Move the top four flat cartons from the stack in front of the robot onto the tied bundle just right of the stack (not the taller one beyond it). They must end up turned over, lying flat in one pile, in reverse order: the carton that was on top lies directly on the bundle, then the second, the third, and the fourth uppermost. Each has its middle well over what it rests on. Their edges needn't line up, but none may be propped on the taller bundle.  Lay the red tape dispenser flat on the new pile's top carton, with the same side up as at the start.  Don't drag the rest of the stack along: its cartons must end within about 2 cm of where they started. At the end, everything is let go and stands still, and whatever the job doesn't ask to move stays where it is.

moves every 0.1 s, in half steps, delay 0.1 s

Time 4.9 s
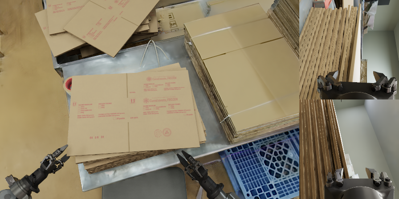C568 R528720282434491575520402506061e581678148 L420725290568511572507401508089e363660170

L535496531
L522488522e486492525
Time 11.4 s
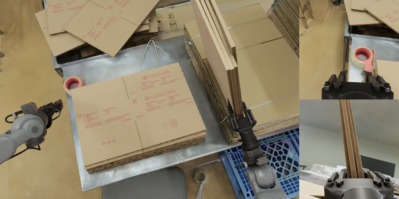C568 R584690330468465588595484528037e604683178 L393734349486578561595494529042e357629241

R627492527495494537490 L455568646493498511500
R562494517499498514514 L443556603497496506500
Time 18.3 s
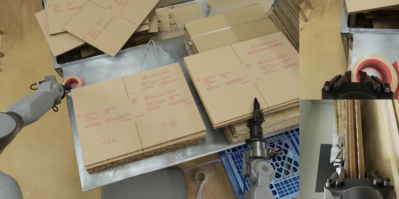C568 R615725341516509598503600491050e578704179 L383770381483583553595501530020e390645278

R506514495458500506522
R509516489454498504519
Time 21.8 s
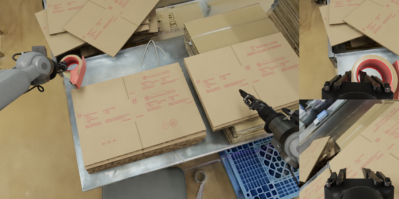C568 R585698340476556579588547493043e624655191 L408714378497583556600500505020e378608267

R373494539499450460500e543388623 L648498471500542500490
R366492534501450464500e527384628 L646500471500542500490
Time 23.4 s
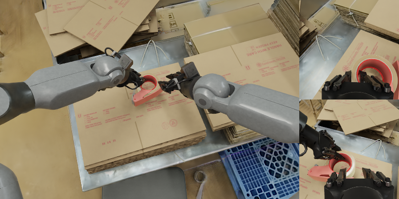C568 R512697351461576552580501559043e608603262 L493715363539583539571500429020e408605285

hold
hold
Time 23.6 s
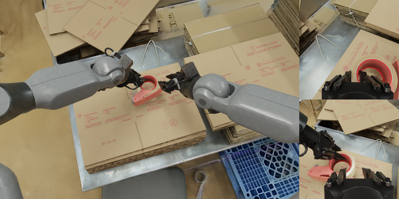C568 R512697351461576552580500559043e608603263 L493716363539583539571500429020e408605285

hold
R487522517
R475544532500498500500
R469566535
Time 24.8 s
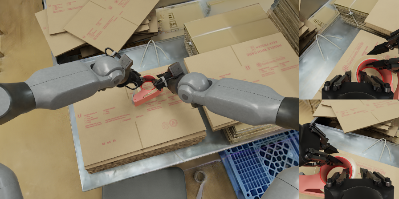C568 R503714362461576551580500560021e596608277 L493715363539583540571500429020e408605285

R502502502500500500480
R502502500500500500480
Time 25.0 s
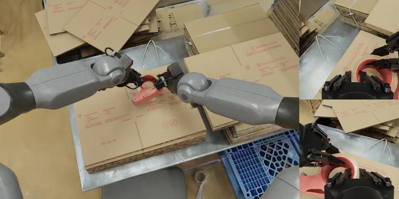C568 R503714362461576551580500560021e596608277 L493715363539583540571500429020e408605285

R502502500500500500480
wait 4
L500500498500502500518
L500500498500502500518
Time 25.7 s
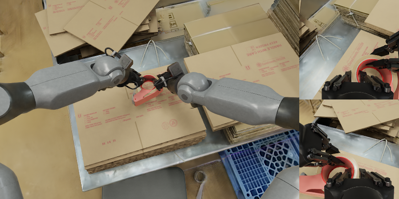C568 R503715362461576551580500560020e596609277 L493716363539583539570500429022e408605285

L498498502500500500515
R494494501 L498498502500500500505
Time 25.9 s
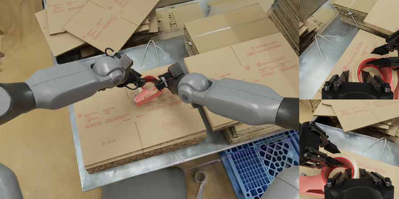C568 R504715362461577551580500560020e596609277 L493716362539583539570500429036e408605285

R494494501
R494494501
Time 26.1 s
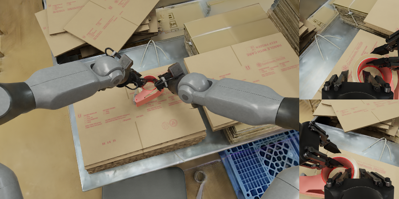C568 R504715362461577551580500560020e596609277 L493716362539583539570500429037e408605285

R496496500
L492480495
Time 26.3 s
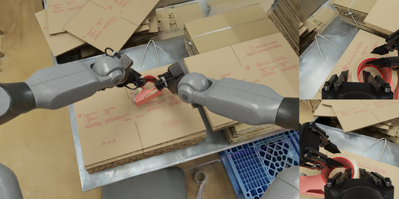C568 R504715362461576551580500560020e596609277 L493715363539583539570500429037e407605285

L483460485
L476436474
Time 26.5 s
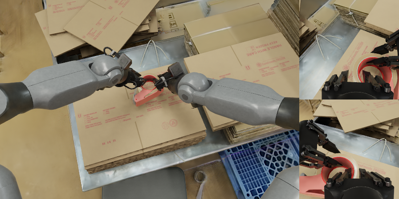C568 R504715362461576551580500560020e596609277 L491712362539583539570500429037e405602283

L475424464
R530500503500504500490 L477420466
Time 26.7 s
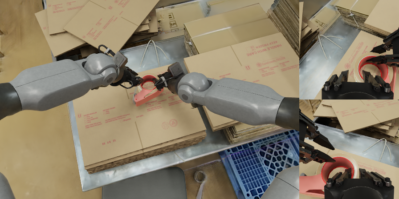C568 R504715362461576551580500560020e596609277 L487704359539583539571500429037e401597279

R563500507500510500490 L477426466e482430455
R610502515500516500490 L490458477e506444471
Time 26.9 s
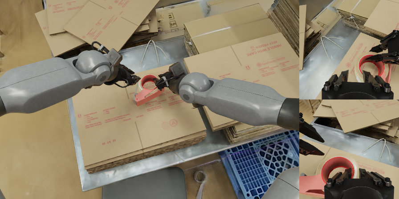C568 R508714363462576553582500558020e599609274 L485696355540583539571500429037e399591275

R636504516500520500490 L495488492
R652504519498522500490 L503508492
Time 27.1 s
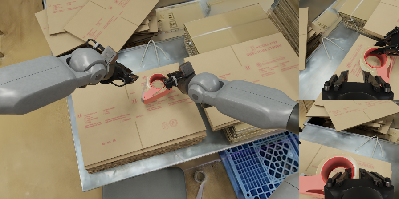C568 R521714364465576555585500553020e605609269 L484694355539583539570500429037e399588273

R650502517498520500490 L504504496e520482498
R652500521500518500490e558526433 L504502498e524476498
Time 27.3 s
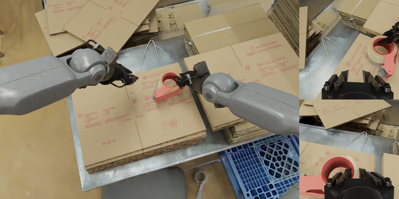C568 R535715366469577556588501548020e610611263 L484694355540583539571500429037e400587273

R652502519500518500490e550528433
R654502521500518500490
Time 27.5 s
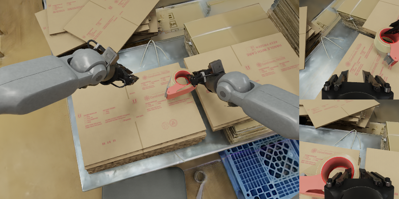C568 R549715367472577558590501543020e615613257 L484694355539583539570500429037e402585273

R652502519500514500490
R652502519502514500490
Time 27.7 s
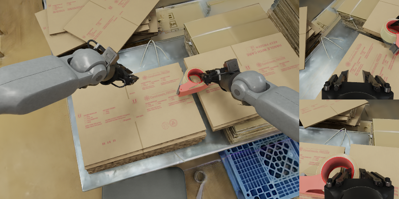C568 R563715369474577559592501540020e619615251 L484694355539583539570500429037e402585273

R654504519500514500490 Le520482498
R652506515500510500490 Le522480496
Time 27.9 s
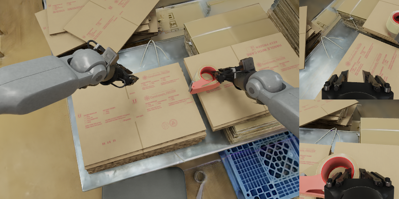C568 R577715371475576560593501537020e621616247 L485695354540583539570500429037e403584273

R654504519500508498490
R654512517500506498490
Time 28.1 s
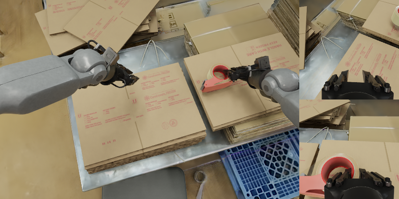C568 R591715373476576560594501535020e622617246 L484694355539583539570500429037e404583273

R652518517
R623530507
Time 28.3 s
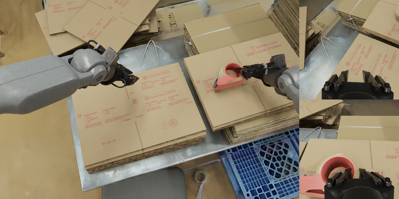C568 R605715375476576561594501535020e622618246 L484695355539583539570500429037e404583273

R593534504
R548532502
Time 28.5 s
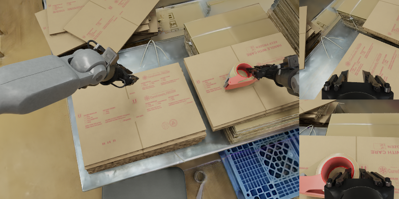C568 R615718376477576561594501534020e621619248 L484695355539583539570500429037e404583273

R530530499
R510522497
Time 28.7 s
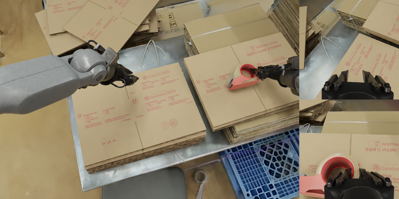C568 R617721376478576561594500534020e621619249 L484695355539583539570500429037e404583273

R506514497 Le510492499
R504508498 Le510492499
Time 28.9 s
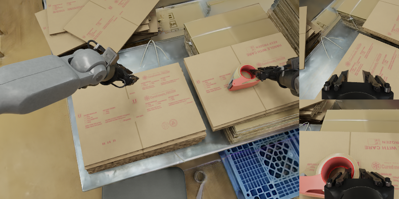C568 R618722376478576561594500534020e620620250 L485695354539583539570500429037e405582273

R506506497
R506504499
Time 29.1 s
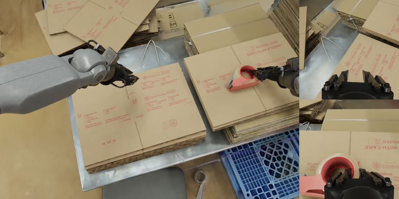C568 R618722376478576561594500534020e620620250 L484694355539583539570500429037e406582273

R504504498
R502502498
